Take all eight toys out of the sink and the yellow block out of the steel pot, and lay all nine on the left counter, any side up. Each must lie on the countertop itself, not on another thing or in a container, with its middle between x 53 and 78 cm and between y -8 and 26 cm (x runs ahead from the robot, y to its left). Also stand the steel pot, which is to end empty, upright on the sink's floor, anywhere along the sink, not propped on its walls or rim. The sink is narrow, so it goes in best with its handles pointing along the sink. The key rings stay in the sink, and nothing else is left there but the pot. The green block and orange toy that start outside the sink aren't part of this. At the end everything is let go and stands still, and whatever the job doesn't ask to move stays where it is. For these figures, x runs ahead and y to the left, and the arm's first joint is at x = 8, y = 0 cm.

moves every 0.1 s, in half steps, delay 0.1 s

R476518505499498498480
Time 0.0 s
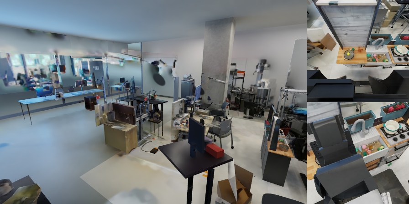C515 R999728760439569540555500583074

R452536506497496499480
R449546508496496495492
R448568502491492489507
R444574502491490489500
R437578502489488490500
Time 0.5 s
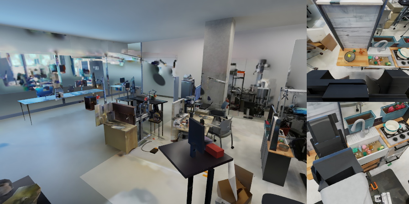C515 R999734763438568538552500585053

R457560498491490489500
R456558496489488490500
R446554496490484492500
R433568498490480492500
R455562492490482492500
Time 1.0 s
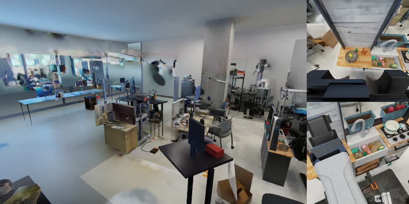C515 R999743764439572532548502588053

R456562491489480490500
R447560496489480490500
R435572497488476488500
R455564492489482490500
R456566490489480490500
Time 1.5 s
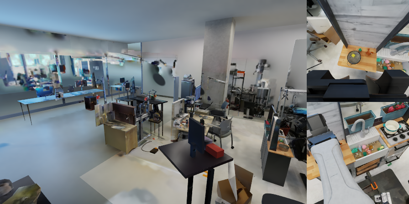C515 R999753766440577522539504592053

R448564493489480490500
R437574496488476488500
R460568490488482488500
R462572489488482488500
R454570490489482490500
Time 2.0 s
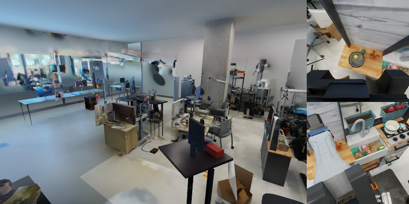C515 R999762767442580512530507595053

R438576495489480490500
R462570489488484488500
R462574489489486490500
R455574492491488491500
R441582496492486493500
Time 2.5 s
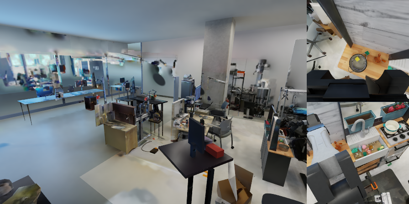C515 R999771769443582505523510597053

R464574488491488491500
R470578487491492491500
R467574491492494493500
R462572493495496494500
R479568488493496490500
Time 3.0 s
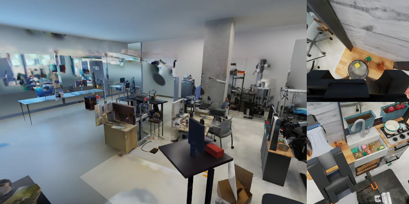C515 R999779771443582502519511598053

R488568483493498490500
R490564487494498492500
R489562490494500492500
R491560491494500492500
R499556487494500492500
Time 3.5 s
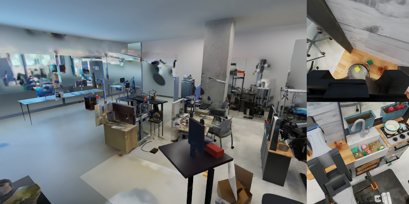C515 R999784771443582501517511598053

R504558485493500490500
R506558484493500490500
R506560484493500490500
R508562483493500490500
R506558484494500492500
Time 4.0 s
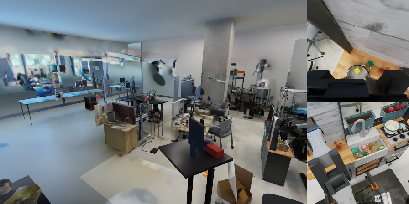C515 R999788771444583500517511598053

R506552484494500492500
R507546486494502492500
R509548485494502492500
R509546485494502492500
R509546485494500492500
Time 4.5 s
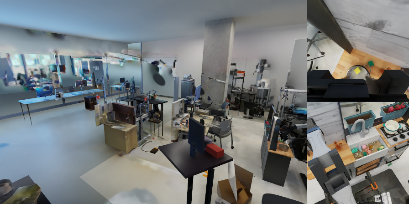C515 R999788771444583500517511598053

R511544486494500492500
R509530491495500494500
R506512495
hold
hold
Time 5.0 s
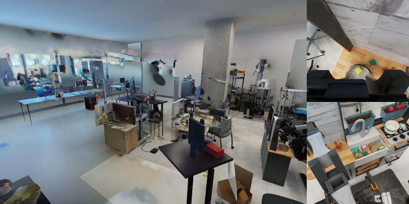C515 R999794769447584498517513598053

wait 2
R498514492499498503500
R493530485498494505500
R496546482500490509500
R495550480500488515500
R505562482504488514500
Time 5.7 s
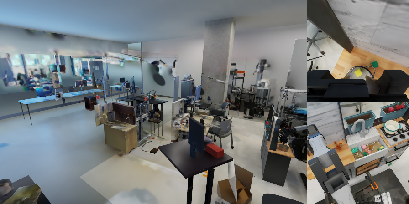C515 R999800768442582498515514598053

R506554489507488515500
R500524496508490512500
R496516495506492508500
R490518498504494505500
R492524497503494503500
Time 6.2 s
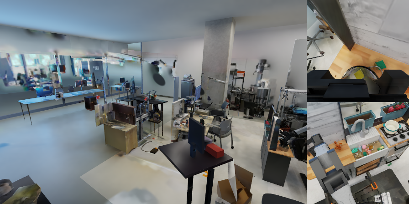C515 R999811767437577497511513599053

R494534496503494501500
R492534497503496501500
R488524499503496503500
R484510503505496506500
R478502506506496508500
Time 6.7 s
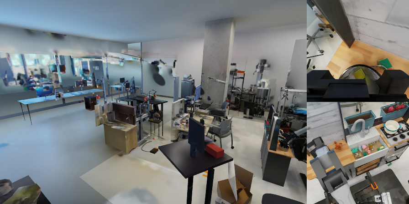C515 R999818765439579495510514598053

R479504507505496506500
R482508508504498505500
R484508509506498504500
R484500509507498506500
R483494510507498506500
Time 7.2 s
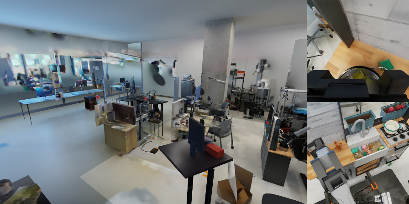C515 R999821765438578496510514599053

R484490509507498506500
R486492508506498504500
R486492508506498504500
R486492508506498504500
R488494508506498504500
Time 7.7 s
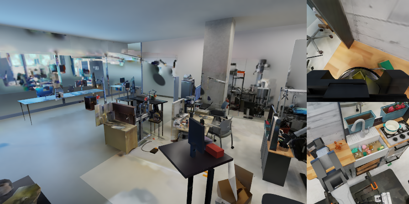C515 R999820766437578496510513599053

R494498505
R497500503
hold
R500502504500500500495
R500502504500502500495
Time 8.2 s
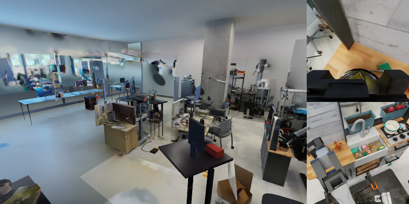C515 R999820766436577497509511599052

R502502504500502500492
R502502504500502500492
R503502501500502500495
R503502501497502499492
R504502500497500499495
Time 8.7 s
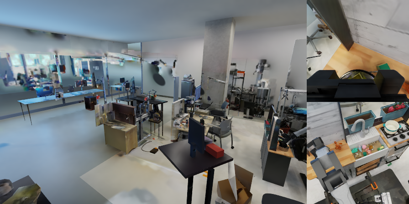C515 R999820767435576498509510599039

R504502500497500499492
R504502500497500499495
R504502500497500499495
R504502498499500498506
R503502497
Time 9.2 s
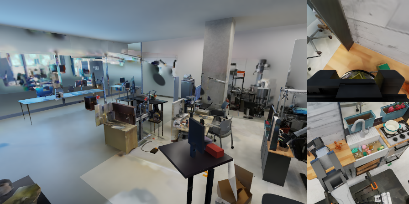C515 R999820767435576498509510599037

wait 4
R498470501501500502500
R494440505503500505500
R499420507503500505500
R502400508503500507500
R511372519505500511500
R519350533506500513500
R543346555506498513500
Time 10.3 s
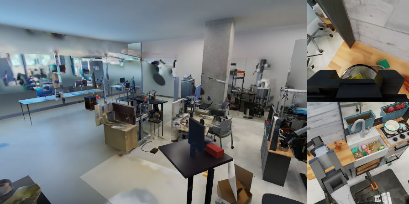C515 R999814765439579496509512599037

R561354575507496515500
R569386578508488512500
R566412573507480510500
R561430560506472508500
R554450555506466508500
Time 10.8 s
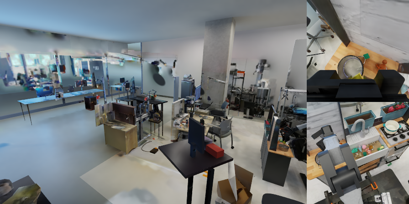C515 R999797778438579494507513599037

R544456561510462513500
R529454573515460517500
R523480573513460518500
R523518564510460513500
R531552554506462508500
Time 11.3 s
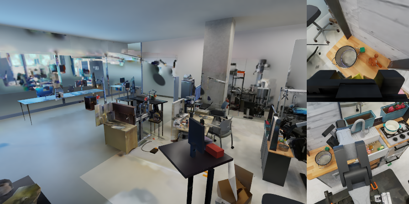C515 R999794790440578482488513598037

R524546537505468506500
R515546533506472508500
R504540533509474511500
R501542530509476509500
R502532523506482508500
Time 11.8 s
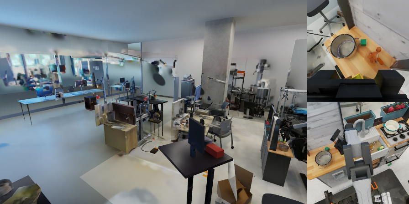C515 R999807795446578470471515594037

R501530522506488508500
R496522520506490508500
R495518518506492508500
R497512517505494506500
R498510514503498507500
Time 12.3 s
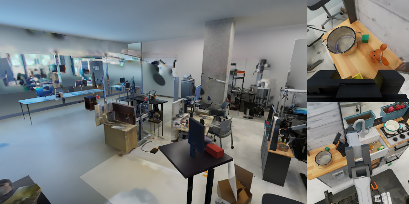C515 R999815795447578467464515592037

R497508517503500507500
R496508515503500507500
R498512514
R498514514
R498514514
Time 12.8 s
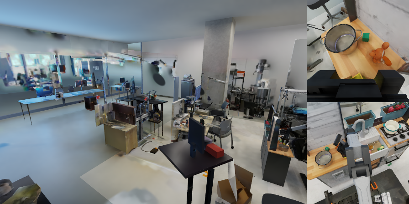C515 R999818795447578466463515592037

R494508516504500505500
R493500519505500506500
R493494519505500506500
R497496517504500505500
R495494518505500506500
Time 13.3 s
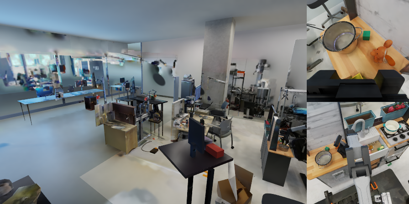C515 R999820795447578466463515592037

R495494518505500506500
R498494514
R499496507
R497496503
R497496499
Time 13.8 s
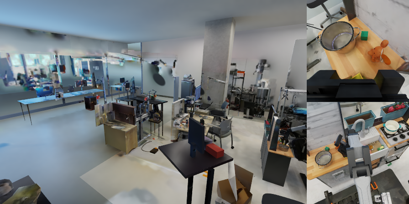C515 R999820797446577468463512592037

hold
hold
hold
hold
R501498497499500498524
R501498497499500498524
